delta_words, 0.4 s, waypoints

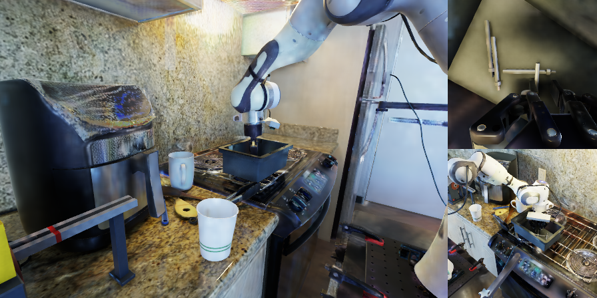R 139 282 875, 10 99 -2, -13 0 -99, 23. Camera 319, 1 25 97, 100 -3 0

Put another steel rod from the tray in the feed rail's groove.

R left 1 down 7 away 8 tipaway 0 open 1
